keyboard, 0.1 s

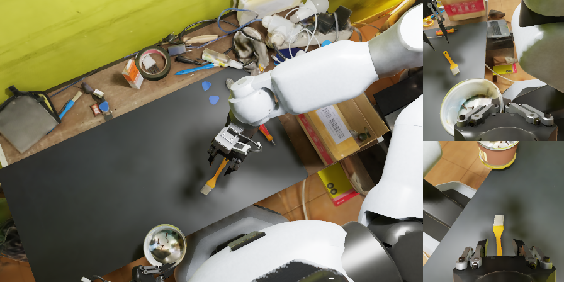R 19 1046 154, -24 90 -35, -83 0 56, 45. L -93 1029 -92, 61 70 37, 42 11 -90, 5. Camera 1123, 0 98 22, 100 0 0

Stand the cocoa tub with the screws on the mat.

L> a3 w8 x5
